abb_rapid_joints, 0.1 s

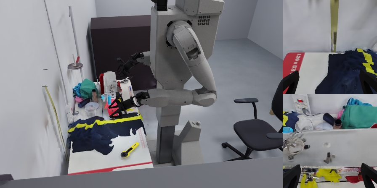R joints 38 -4 -4 136 -7 -48 -1, 363 -250 286, 77 0 -64, -1 -100 -1, 89. L joints -31 3 3 -127 3 27 -1, 447 252 303, 93 3 -36, 2 -100 -2, 89. Torso joints -100. Base. Camera 434 1341 1170, -13 -81 -56, -99 16 0
T_ROB_R: MoveAbsJ [38.0,-4.0,-4.0,136.0,-6.5,-47.6,-1.1], vmax, fine, tool0;
T_ROB_R: g_MoveTo 89.1;
T_ROB_L: MoveAbsJ [-30.6,3.3,2.8,-126.6,3.2,27.2,-0.8], vmax, fine, tool0;
T_ROB_L: g_MoveTo 89.3;
Set_torso [-100.0];
Set_base [0.0,0.0,0.0];

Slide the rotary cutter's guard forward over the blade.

Set_base [9.4,-1.2,0.2];
